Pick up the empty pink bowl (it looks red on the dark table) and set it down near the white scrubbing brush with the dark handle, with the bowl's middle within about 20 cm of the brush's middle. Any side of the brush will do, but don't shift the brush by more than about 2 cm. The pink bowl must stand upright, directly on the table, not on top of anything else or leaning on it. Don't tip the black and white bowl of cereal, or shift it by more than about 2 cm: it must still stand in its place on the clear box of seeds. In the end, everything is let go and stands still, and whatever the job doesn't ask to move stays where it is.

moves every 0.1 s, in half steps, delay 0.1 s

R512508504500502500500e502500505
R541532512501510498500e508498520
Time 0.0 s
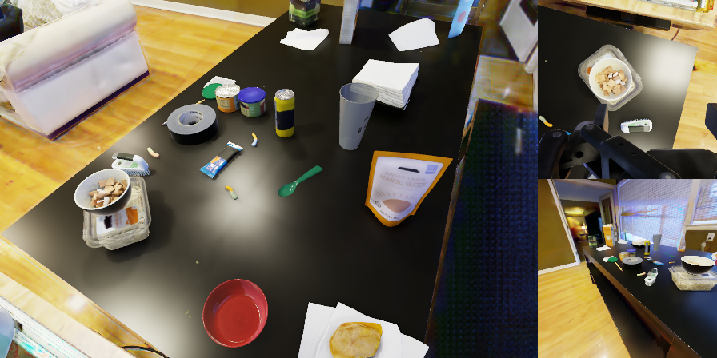C548 R390538366492596474404499526088e364468270

R589568522500522496500e518494540
R648612525500536491500e530494564
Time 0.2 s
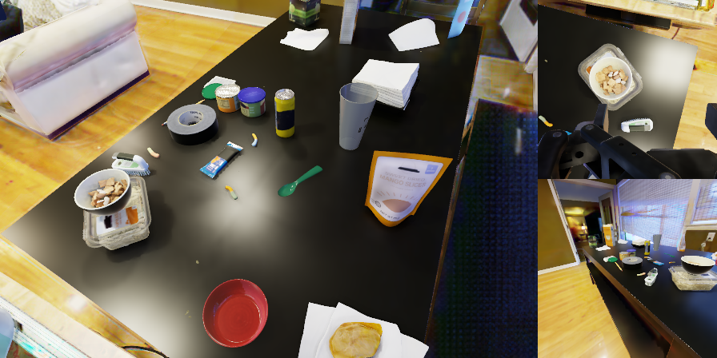C548 R393540368492597475404499529088e365468271

R699656512497548487500e546494588
R657626504496538489500e539496571
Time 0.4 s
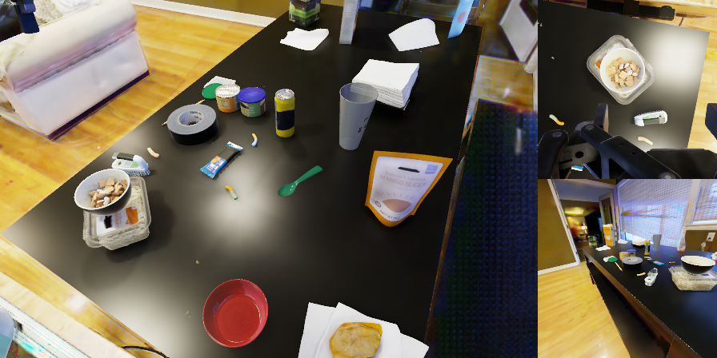C548 R406550370492597477408501539088e367467276

R672650483495542488500e552500580
R692672460495548484500e566506582
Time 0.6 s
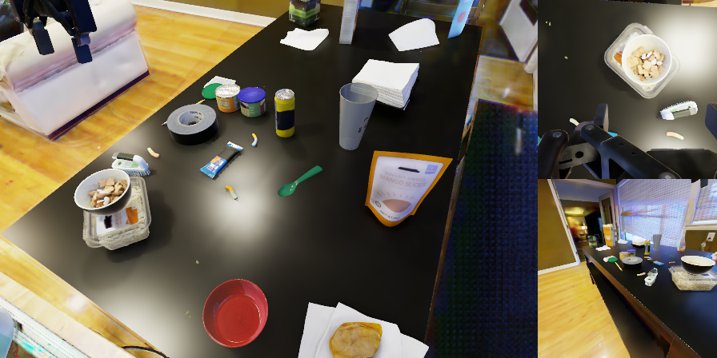C548 R419561369491597476412503548088e371467282

R649632461496538485500e551506559
R667660425494542486500e567512567
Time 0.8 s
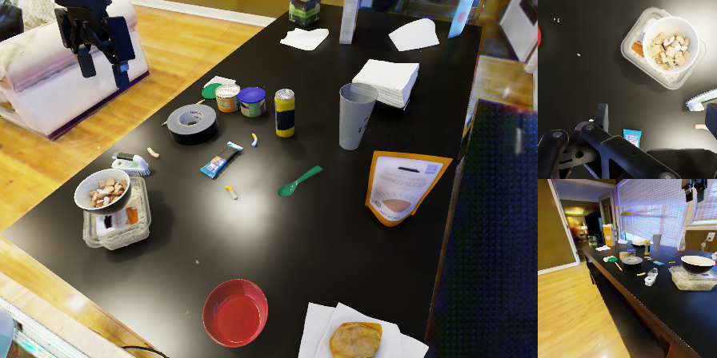C548 R436576364492597476420508559088e376468289

R674682393493546483500e582520568
R631640411494536486500e564518550
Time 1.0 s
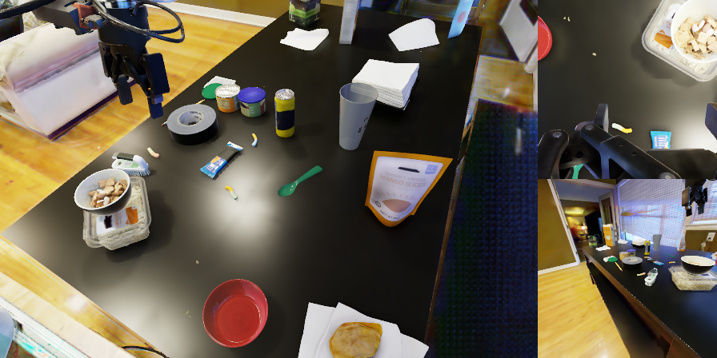C548 R445584360493597476425510565088e381469292

R633662376494538486500e580526551
R622670353492540485500e589534545
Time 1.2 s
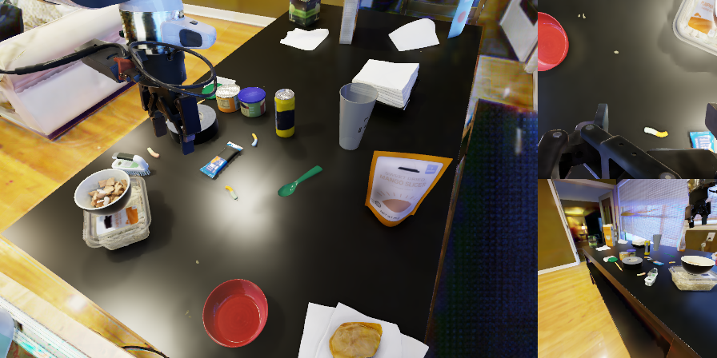C548 R456597351493597475431513572088e386470296

R617684324493542483500e601540539
R577636364495532488500e579532526
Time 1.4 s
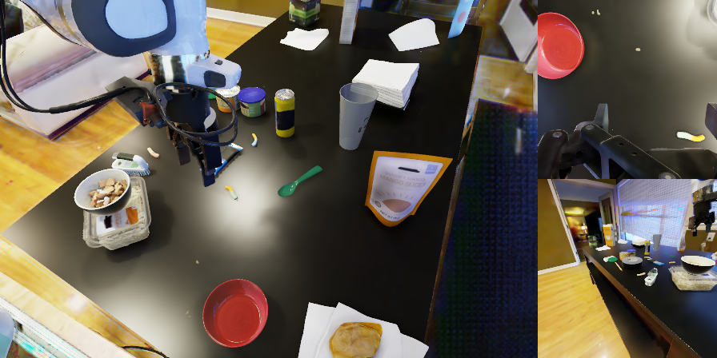C548 R465609339494596474440517578088e393473299

R554626368494528490500e575534520
R536606384496526491500e565532512
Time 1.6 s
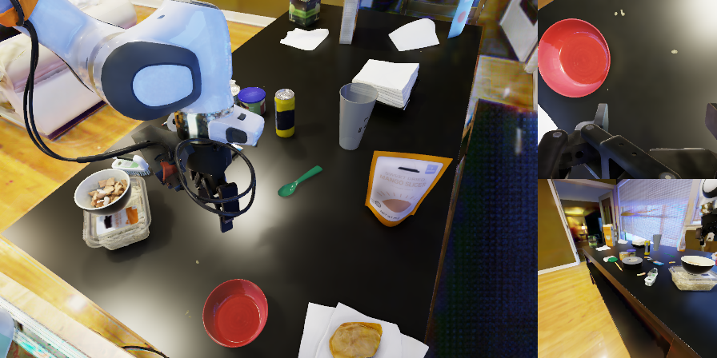C548 R470621327493596473446519582088e400476301

R528592391496522491500e557530506
R518570411497518492500e544522502
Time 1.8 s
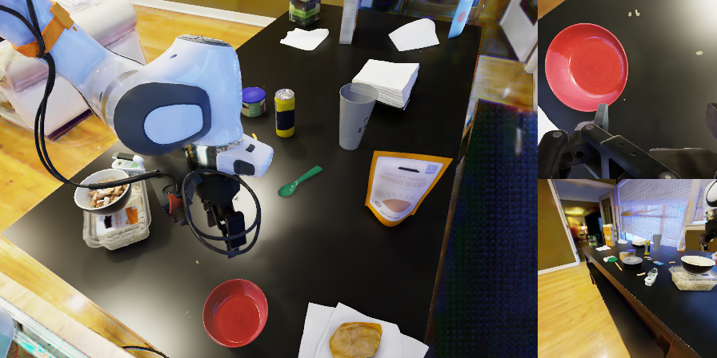C548 R473628319493596472451521585088e404478302

R509540446498510495500e525514499
R503516477498506495500
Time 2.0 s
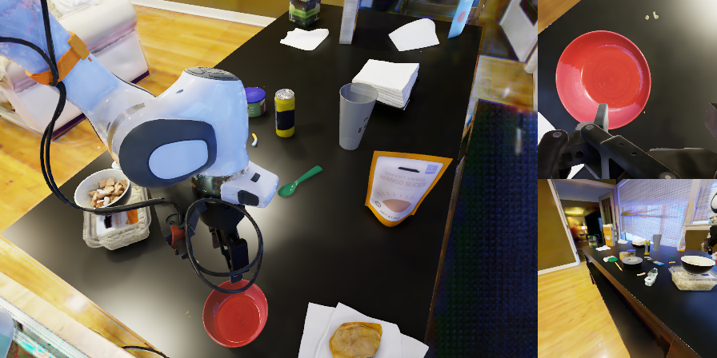C548 R474633313493596472454522586088e407480303

R501500494
R501496498
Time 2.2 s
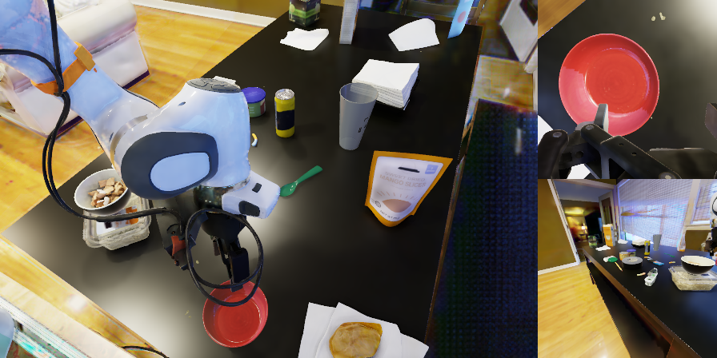C548 R474634312493596472455522586088e408480303

R501496498
R499496497
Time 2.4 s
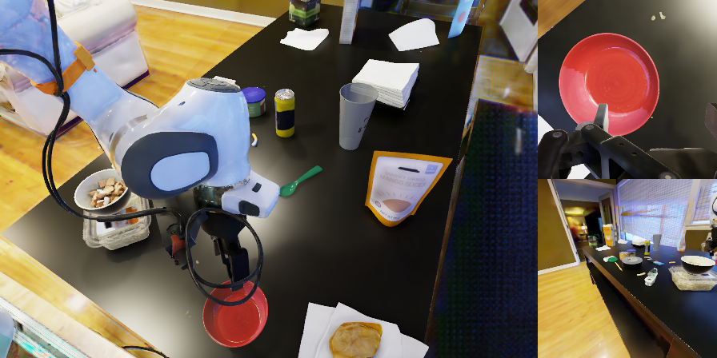C548 R474634313494596472455523586088e408480303

R499496497
R496496498
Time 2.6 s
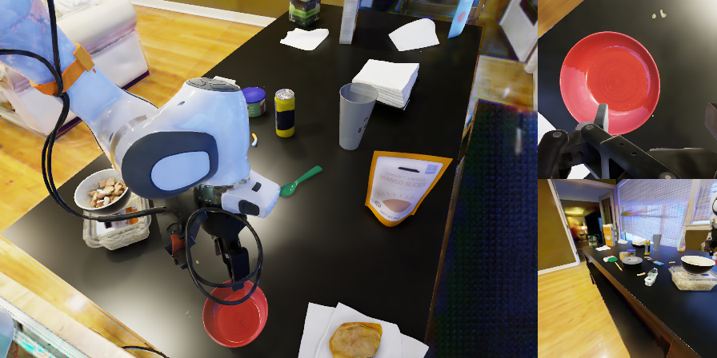C548 R474634313494596471456523587088e408480303

R496496498
R496494498
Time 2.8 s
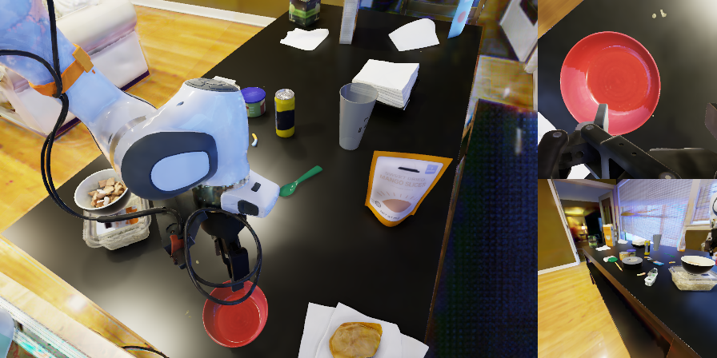C548 R474634312495596471456524587088e408480303

R496494498
R498494499
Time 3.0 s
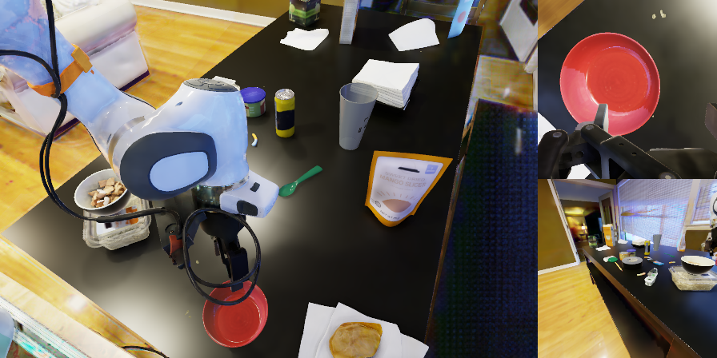C548 R474633312495596471456524587088e408480303

hold
hold
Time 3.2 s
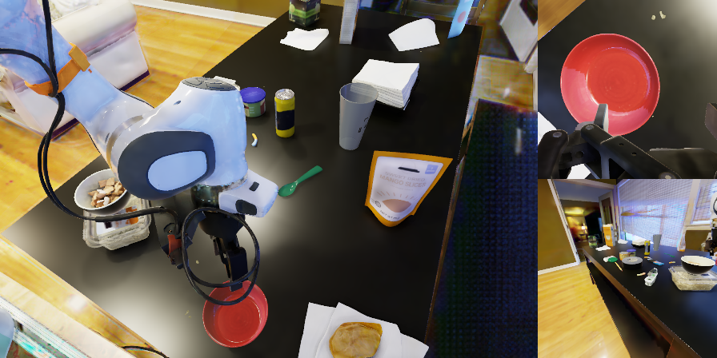C548 R474633312495596472456523587088e407480302

hold
hold
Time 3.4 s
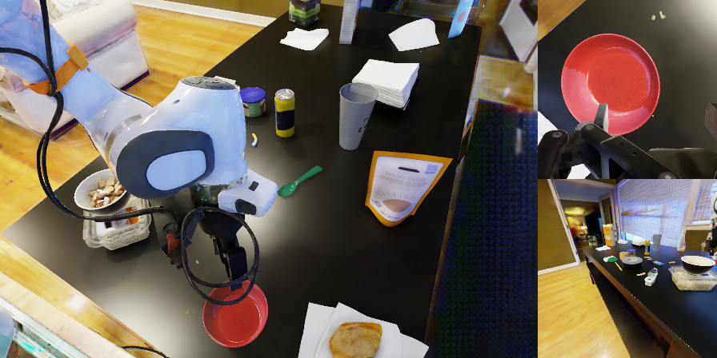C548 R474633312495596472456523587088e407480302

hold
R493526496500500500465
R486552493500500500465
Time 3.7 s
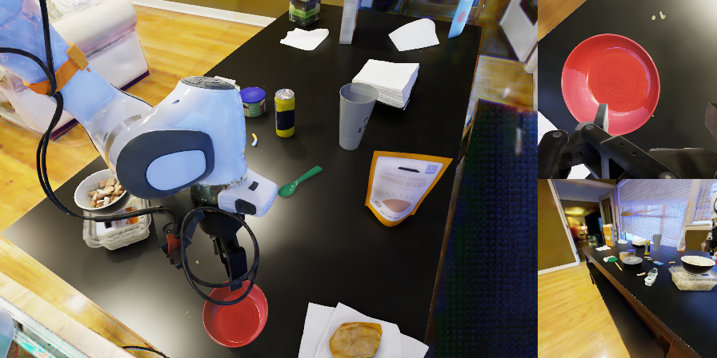C548 R474633312495596472456523587085e407480302

R485576486500500500460
R487594480499500502465
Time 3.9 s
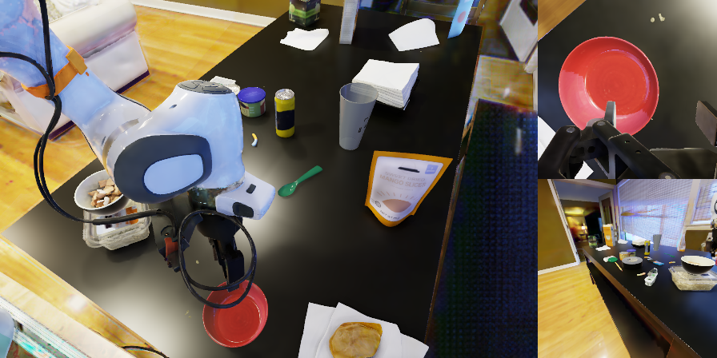C548 R472636312495596472456523587065e409481303

R496584482499500502475
R502566487499500502484
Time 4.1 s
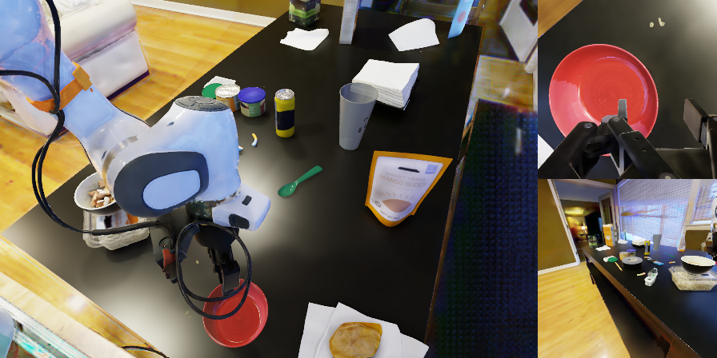C548 R470642310495596472456523587046e411483305

R508542493500502500460
R514524498500502500460
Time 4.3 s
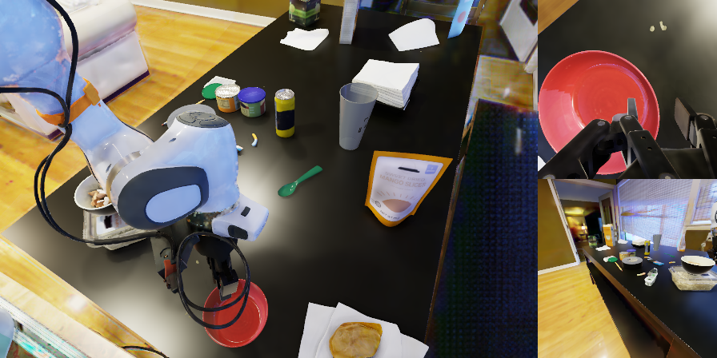C548 R469646309494596472455523587036e413485306

R516514499500502500463
R516510499500502500473
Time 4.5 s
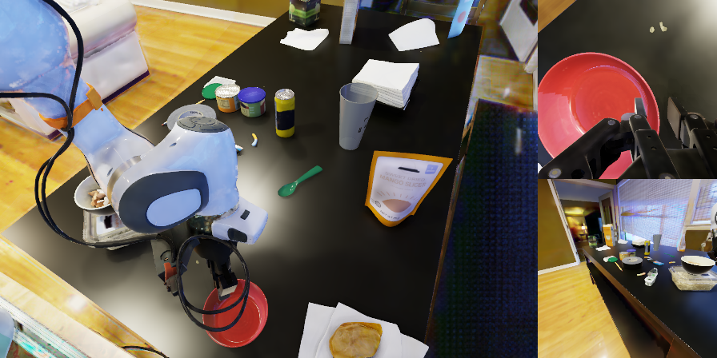C548 R469646309495596472455523587016e414486307

R514512498500502500483
R514512498500502500493
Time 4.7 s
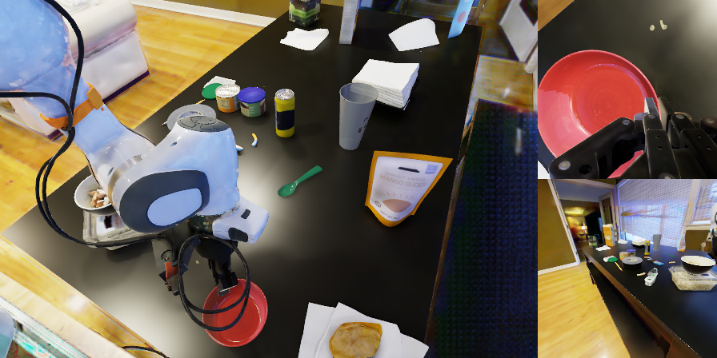C548 R470646310495596472456523587004e414486307

R510512498
R506512501
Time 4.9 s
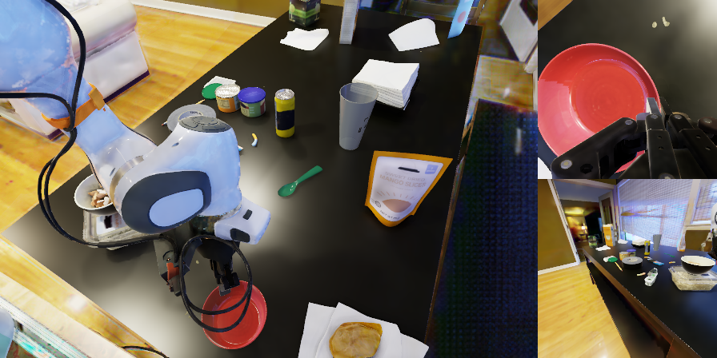C548 R471646309495596472456523587004e414486307

R502510501
R499510502
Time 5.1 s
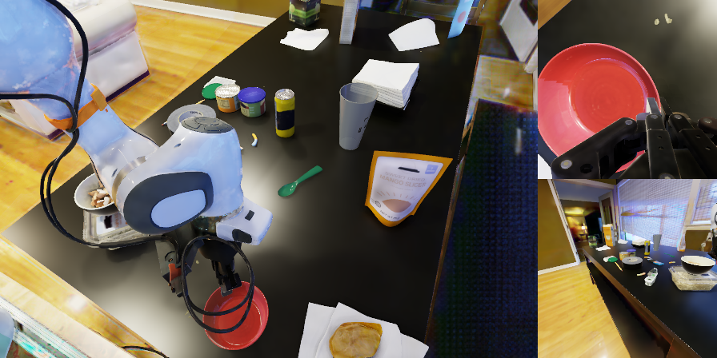C548 R471646309495596472456523587004e415486307

R498510504
R498510504
R498510504
R498510504
R498510504
R498494504
R498478504
R494448513
R487420521
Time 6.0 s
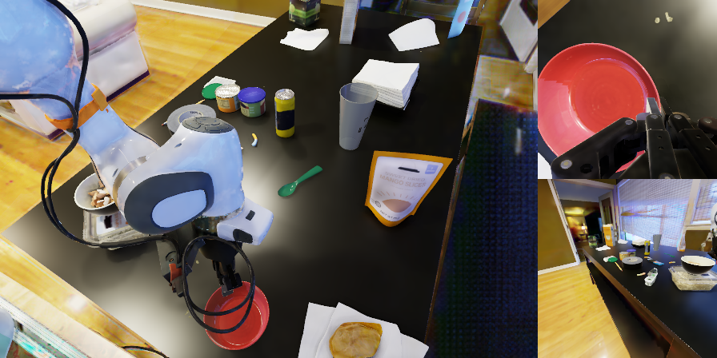C548 R472645309496596472457523587004e414486306

R478414527
R471416530
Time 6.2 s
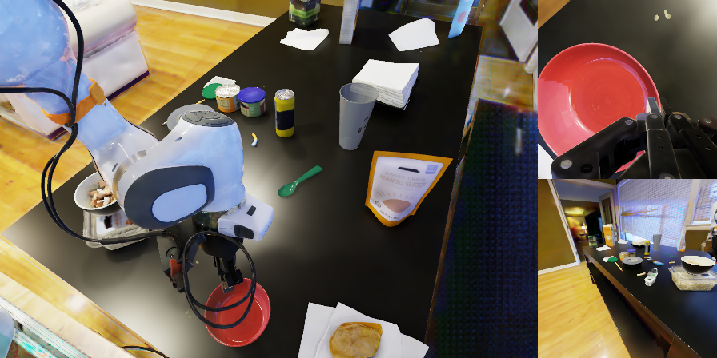C548 R473640311496596472456523587004e411483305

R471438523
R467460513
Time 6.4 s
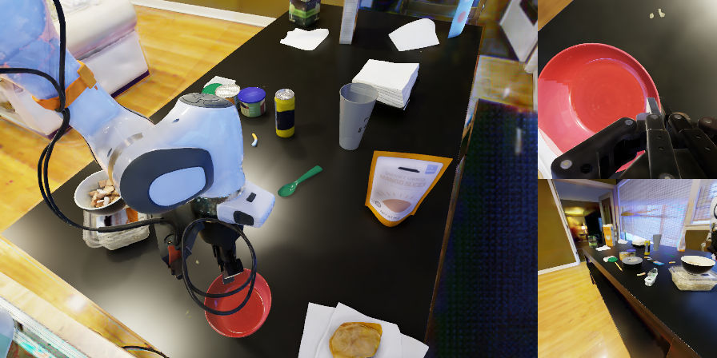C548 R473637313496596473456523587004e409481304

R469476504
R470482501
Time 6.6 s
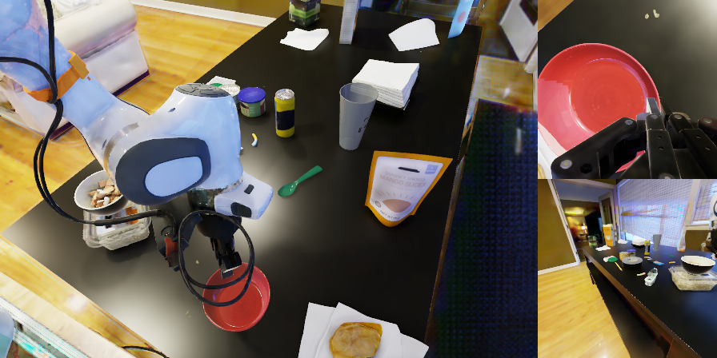C548 R472636314496596473456523587004e408481303

R473482500
R477482502
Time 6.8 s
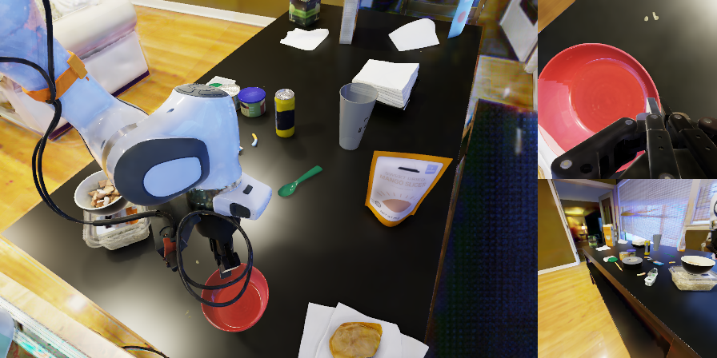C548 R471636313496596472456523587004e408480303

R480482504
R485484504
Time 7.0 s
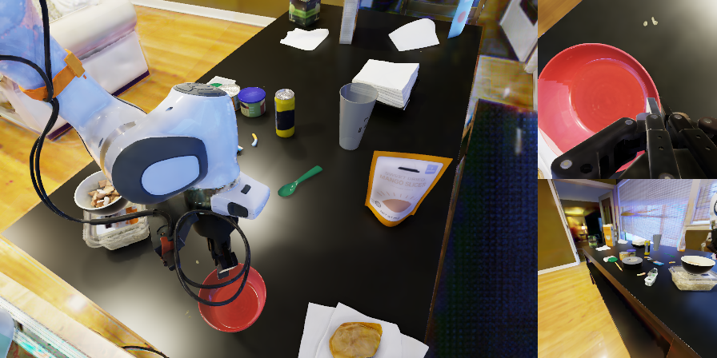C548 R470634314495596472456523587004e407479303

R490490502
R496496500
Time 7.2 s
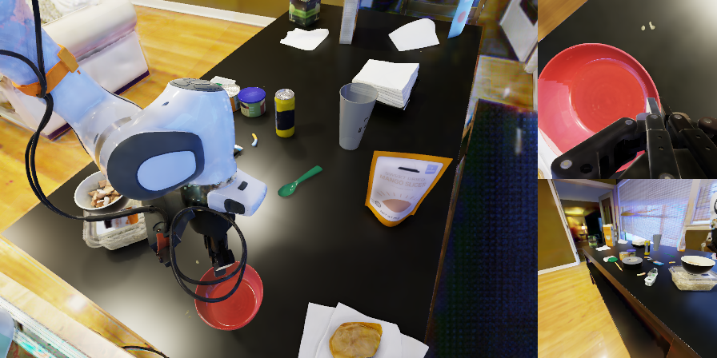C548 R469633314495596472456523587003e406479302

hold
R503504499
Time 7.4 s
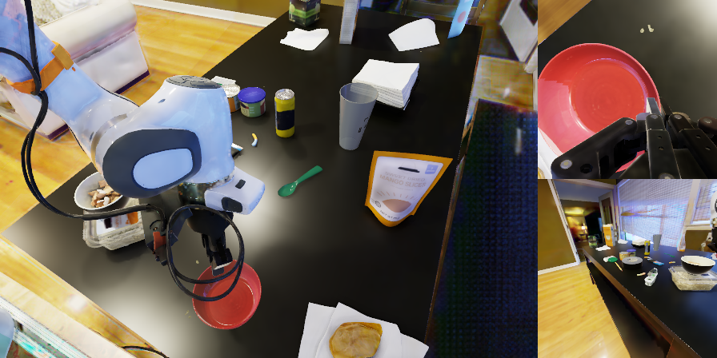C548 R469633314495596472456523587003e405478302

R503504499
R504504500
R504504500
R504504500
R504504500
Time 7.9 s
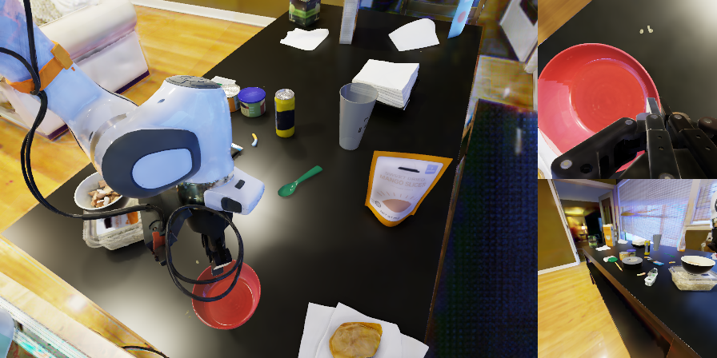C548 R468633314495596472456523587003e405478302

R504504500
R504504500
R504504500
R504504500
R504504500
R504502500
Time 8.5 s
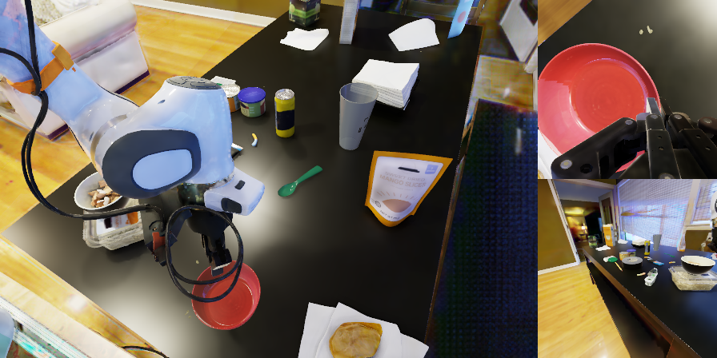C548 R468633314494596472456523587003e405479302

R504502500
hold
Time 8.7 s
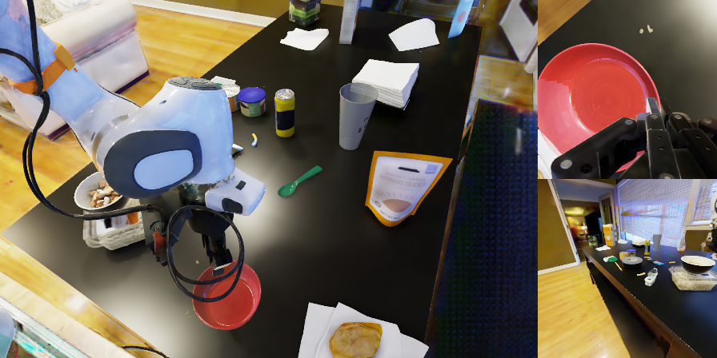C548 R469633314494596472456523587003e406479302

hold
hold
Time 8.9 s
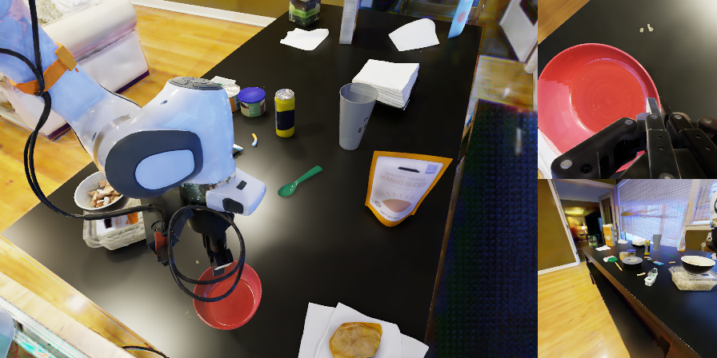C548 R469634314494596472456523587003e406479302

hold
R488500523
R476498544
R462498571
R454498589
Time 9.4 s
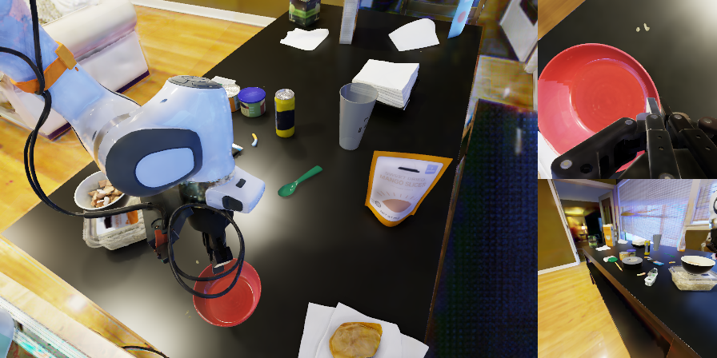C548 R468634317495596473456522587003e405479303

R448496595
R447496592
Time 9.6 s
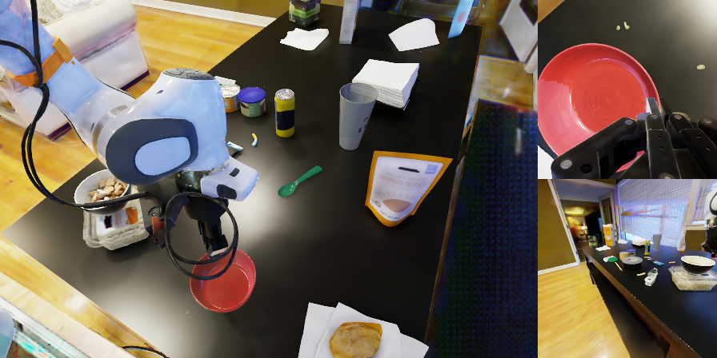C548 R464634325495596473455522587003e404479305

R448494590
R450494587
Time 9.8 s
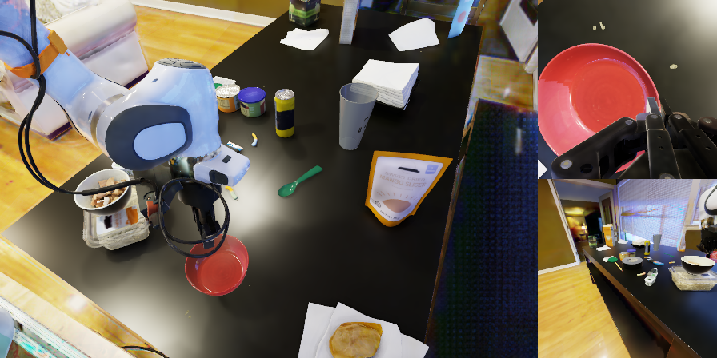C548 R460633333495596473455522587003e403479307

R453496586
R453498586
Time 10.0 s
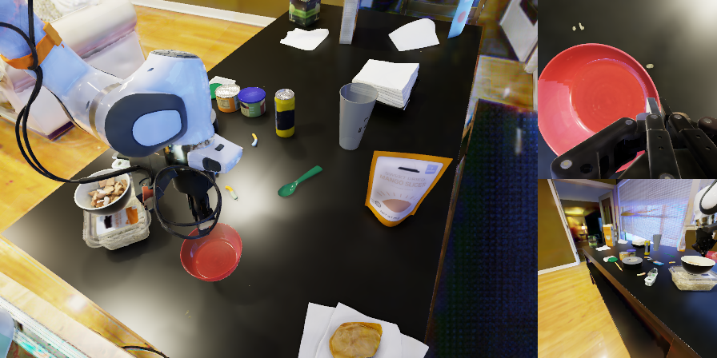C548 R457633338495596473455522587003e402479309

R453498586
R451500585
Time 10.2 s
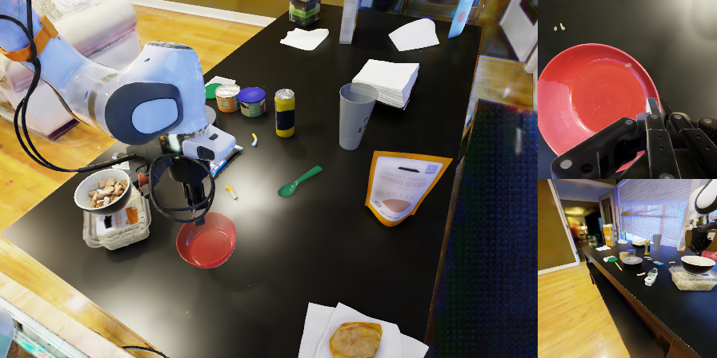C548 R454633345495596474455521587003e401480311

R450500587
R451500585
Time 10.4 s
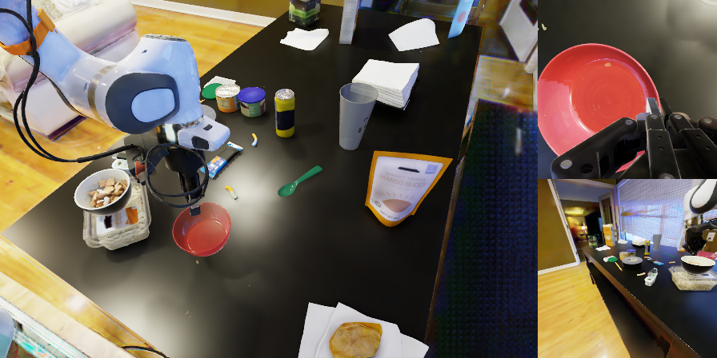C548 R450633351495596474455521587003e400480313

R452500588
R452500588
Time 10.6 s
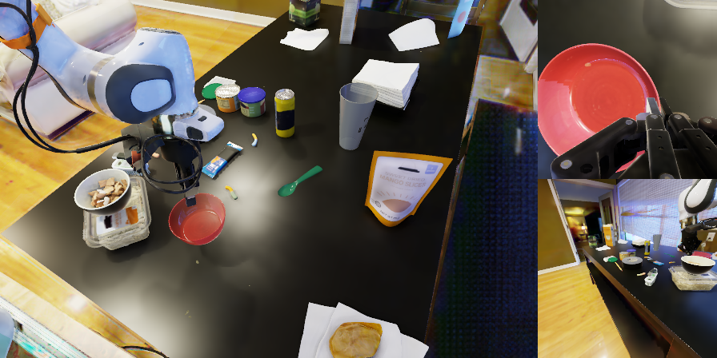C548 R447633358495596474455521587003e399481315

R453500586
R453500586
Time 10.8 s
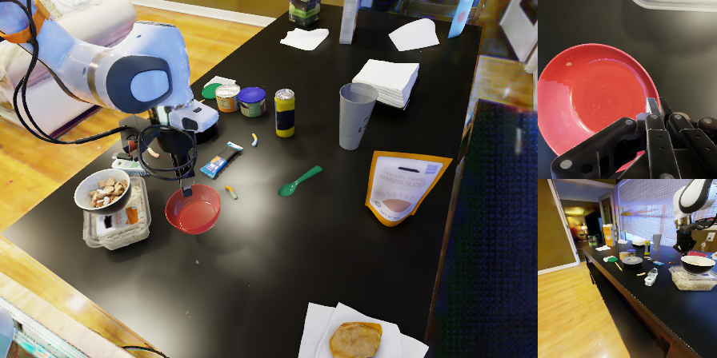C548 R444633365495596474455521587003e399482317

R453502586
R453502586
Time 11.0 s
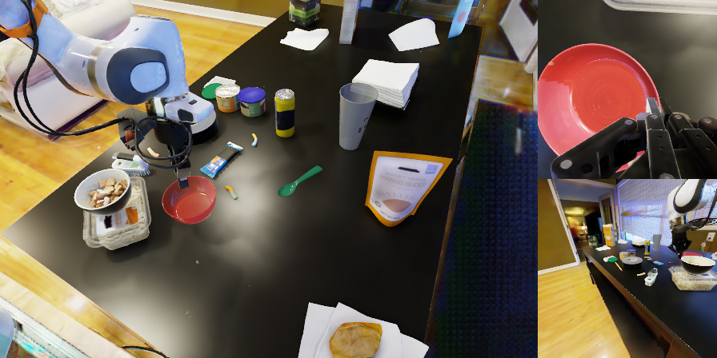C548 R440632371495596474455521587003e398483320

R452502588
R452502588
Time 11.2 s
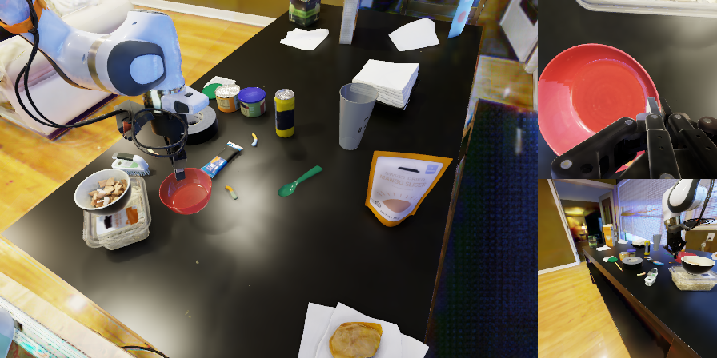C548 R437632378495596474455521587003e398484322

R452502588
R452504588496504500496
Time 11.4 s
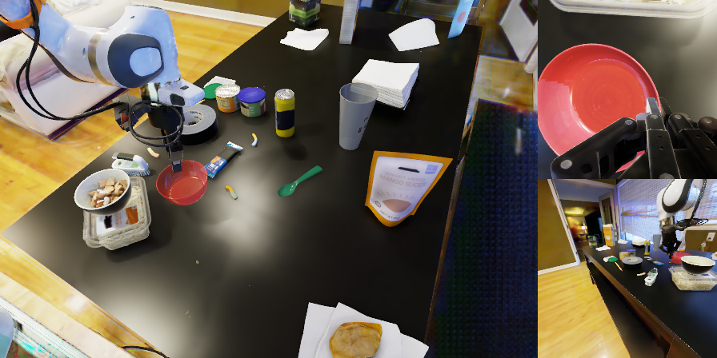C548 R434632384495596474455521587003e397486325

R452504588496504500496
R452506588496504500496
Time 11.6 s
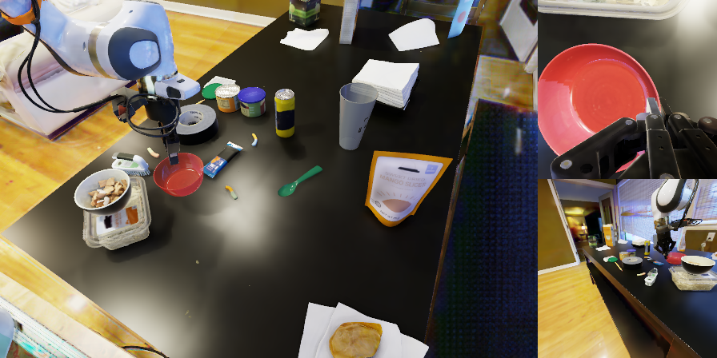C548 R430632391495596474455521587003e397488328

R458526575494504499496
R465540561494504499496
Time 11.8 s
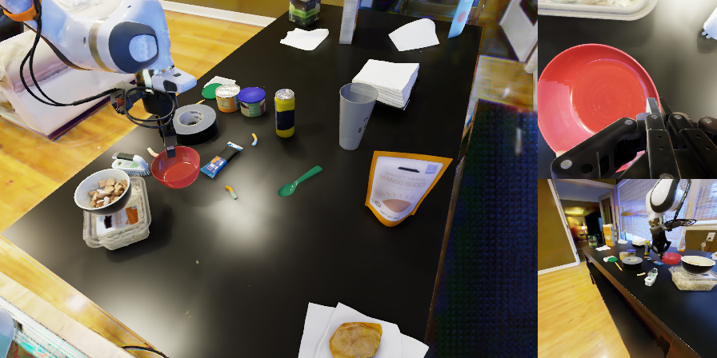C548 R427632397495596474455521587003e396490331

R472550547494504499496
R479552534
